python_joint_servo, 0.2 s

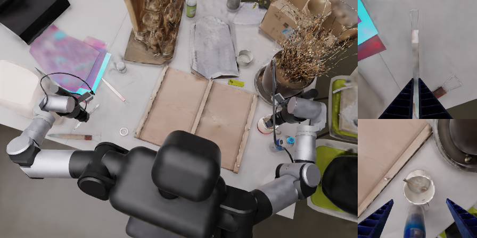R joints -56 -55 32 -61 -70 84 -126, 476 -366 144, 14 13 -98, 70 -71 0, 102. L joints 29 75 10 -93 84 56 124, 194 544 76, 16 -6 -98, -37 -93 0, 11. Camera 15 -22 1318, 25 8 -96, 33 -94 0
right.servo_j([-0.974, -0.960, 0.566, -1.057, -1.226, 1.459, -2.197])
right.gripper.move(0.102)
left.servo_j([0.513, 1.308, 0.166, -1.623, 1.465, 0.976, 2.167])
left.gripper.move(0.011)

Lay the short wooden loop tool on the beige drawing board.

right.gripper.move(0.103)
left.servo_j([0.526, 1.317, 0.172, -1.678, 1.441, 0.978, 2.105])
left.gripper.move(0.000)
